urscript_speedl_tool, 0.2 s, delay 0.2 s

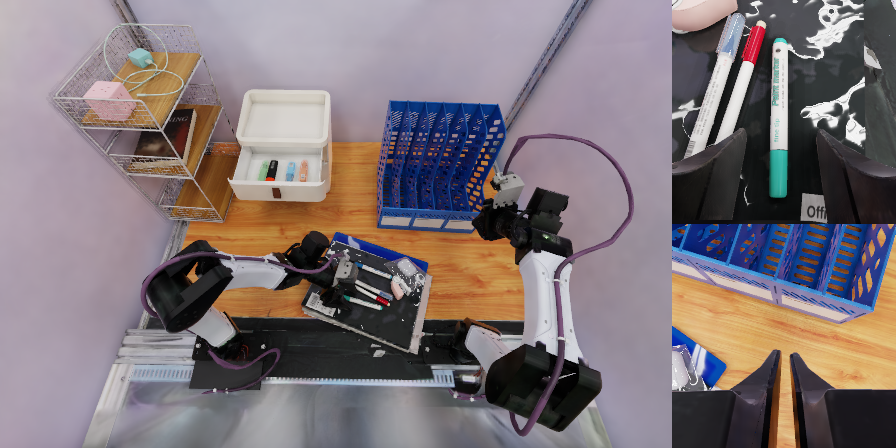R 365 665 402, -20 58 79, 97 1 24, 8. L 35 801 236, 86 40 -32, -27 -18 -95, 50. Camera 860, -1 86 51, 100 1 0

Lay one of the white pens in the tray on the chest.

speedl(in_tool([0.000, 0.000, 0.000, 0.00, 0.00, 0.00]), a=5) # right
rq_move(235) # right
speedl(in_tool([-0.029, 0.008, 0.019, -0.03, -0.04, -0.02]), a=5) # left
rq_move(120) # left
